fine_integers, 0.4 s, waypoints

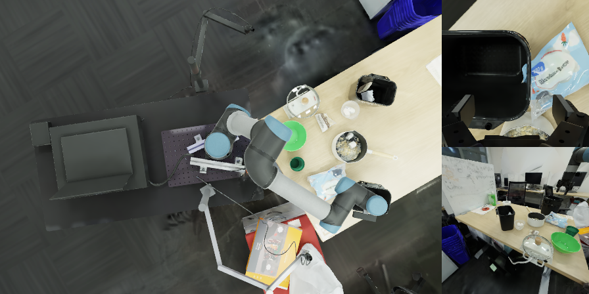R 644 -237 280, 11 -2 -99, -98 18 -11, 75. Camera 47 4 1987, -2 -1 -100, 100 0 -2
64399,-23723,27976,-19629,23628,-1292,7514

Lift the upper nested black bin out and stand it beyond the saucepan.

63232,-24348,25232,-19906,23417,-1207,6489
